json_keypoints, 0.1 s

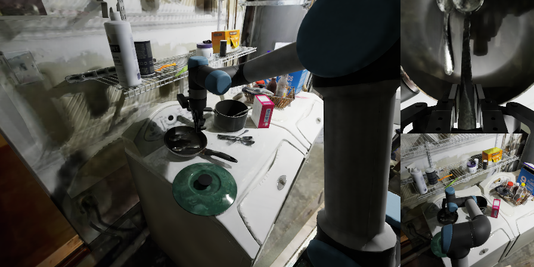R 626 75 98, 0 0 -100, 96 -30 0, 16. Camera 84 481 537, 65 -50 -57, -61 -79 1
{"arm": {"points": [626.7, 75.0, 218.0, 609.2, 80.5, 98.1, 643.3, 70.0, 97.9]}}

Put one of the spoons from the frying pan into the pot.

{"arm": {"points": [632.9, 35.1, 241.2, 622.7, 39.0, 121.3, 641.8, 31.6, 121.2]}}
